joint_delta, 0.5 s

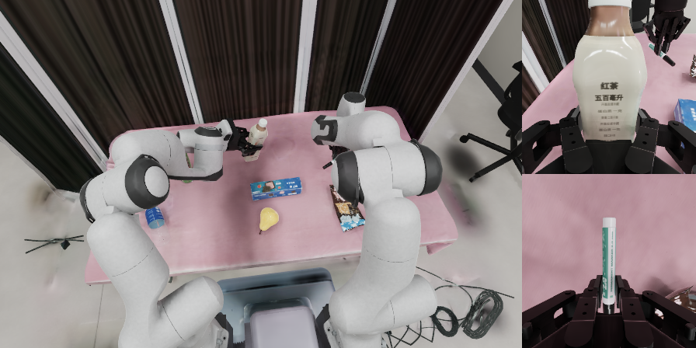R joints 7 26 -13 -112 8 138 3, 615 -309 98, 0 0 -100, -85 -52 0, 15. L joints 31 39 -46 -110 -69 149 88, 674 20 167, 32 -82 -47, -95 -31 -10, 53. Camera -140 29 1135, 56 -1 -83, -7 -100 -3

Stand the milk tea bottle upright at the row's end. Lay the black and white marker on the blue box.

R500500500500500500500485 L548649422498275495740460
